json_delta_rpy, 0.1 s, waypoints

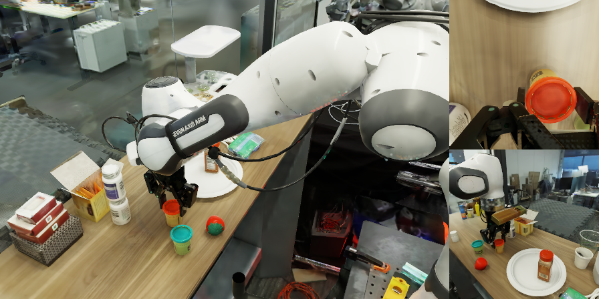R 639 86 48, 1 0 -100, -100 -2 -1, 51. Camera 201 630 702, 39 -72 -57, -88 -47 0

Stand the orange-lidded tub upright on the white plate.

{"arm": {"position": {"x": 5.2, "y": -33.9, "z": 40.0}, "rotation": {"roll": -0.2, "pitch": 0.1, "yaw": -0.1}, "grip": 0.14}}
